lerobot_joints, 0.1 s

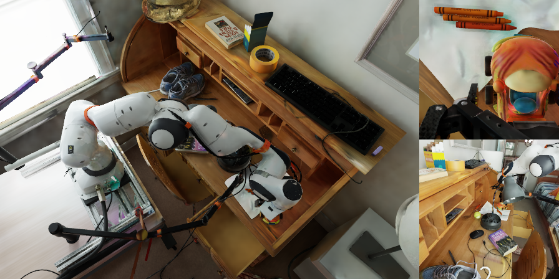R joints -27 65 -30 -71 42 122 60, 508 -523 228, 6 11 -99, 78 -62 -2, 89. Camera 85 -674 1446, 28 42 -86, 83 -56 0
{"j1.pos": -27.3, "j2.pos": 64.7, "j3.pos": -29.9, "j4.pos": -70.6, "j5.pos": 42.1, "j6.pos": 122.3, "j7.pos": 60.0, "grip.pos": 100}

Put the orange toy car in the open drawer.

{"j1.pos": -28.5, "j2.pos": 67.9, "j3.pos": -28.9, "j4.pos": -67.4, "j5.pos": 42.6, "j6.pos": 124.7, "j7.pos": 59.2, "grip.pos": 100}
